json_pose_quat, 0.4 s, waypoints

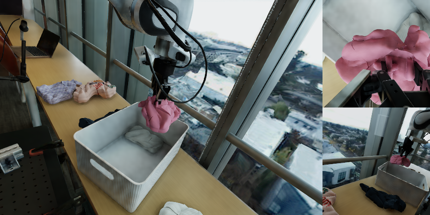R 654 -14 279, 0 0 -100, 37 93 0, 39. Camera 304 -414 552, 61 63 -49, 78 -58 22
{"arm": {"position": [0.654, -0.014, 0.279], "rotation": [0.002, -0.190, -0.982, 0.001], "gripper": 0.039}}

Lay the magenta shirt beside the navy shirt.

{"arm": {"position": [0.592, 0.132, 0.289], "rotation": [0.002, -0.184, -0.983, -0.004], "gripper": 0.000}}
